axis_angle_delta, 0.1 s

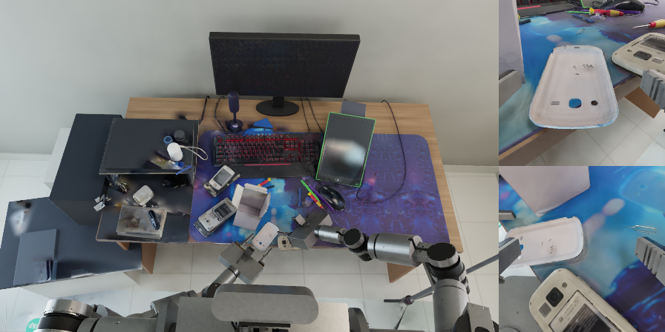R 445 -95 71, 36 65 -67, 74 -64 -22, 78. L 386 6 28, 76 -58 -30, -60 -80 0, 78. Camera -44 12 1402, 48 3 -87, 4 -100 -1

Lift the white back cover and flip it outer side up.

right position: -0.1 -0.2 0.2; rotation: 0.38 0.54 -0.75 0.3; gripper: 7.8
left position: 0.1 0.0 -0.2; gripper: 7.8
